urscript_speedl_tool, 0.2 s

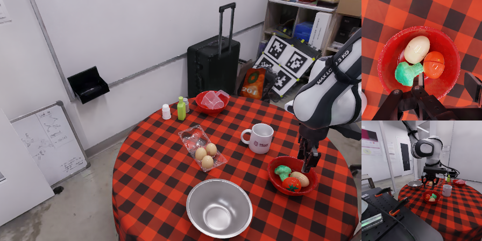R 364 614 516, 0 99 -11, -19 -11 -97, 59. Camera 750, -3 63 77, 100 4 0

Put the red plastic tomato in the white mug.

speedl(in_tool([0.000, -0.005, 0.032, 0.00, 0.00, 0.00]), a=5)
rq_move(84)
